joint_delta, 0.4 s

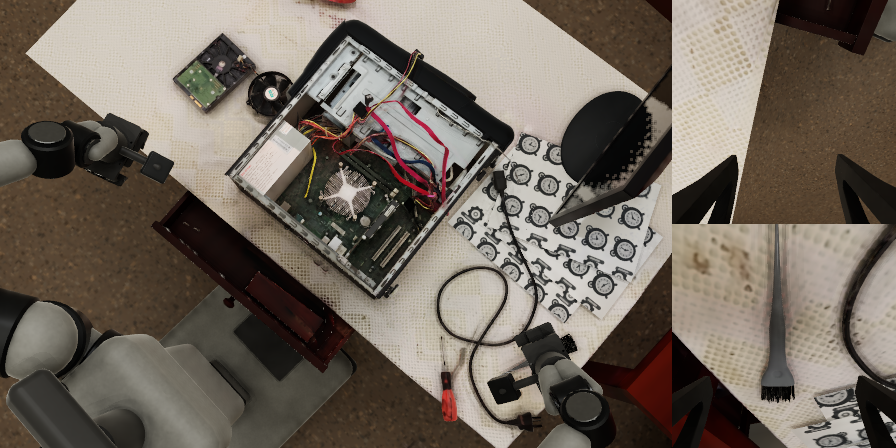R joints -40 59 -35 -78 -70 -59 -39, 478 -396 57, 20 -7 -98, 33 94 0, 89. L joints -80 112 -101 -129 3 25 -52, 182 386 116, 0 -1 -100, -93 -36 1, 59. Camera 263 -69 1128, 11 11 -99, 72 -69 0

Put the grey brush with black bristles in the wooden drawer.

R509494504509478503514465 L500500500500500500500501
